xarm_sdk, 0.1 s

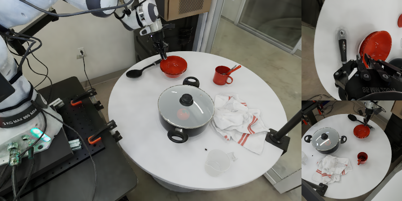R 698 230 79, 10 -38 -92, 11 -91 39, 19. Camera 141 -474 690, 36 56 -75, 82 -56 -3
arm.set_servo_cartesian([697.6, 229.6, 78.8, 157.1, -2.7, 8.0])
arm.set_gripper_position(185)

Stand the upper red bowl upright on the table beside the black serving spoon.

arm.set_servo_cartesian([697.3, 230.5, 78.6, 156.9, -2.8, 8.1])
arm.set_gripper_position(3)
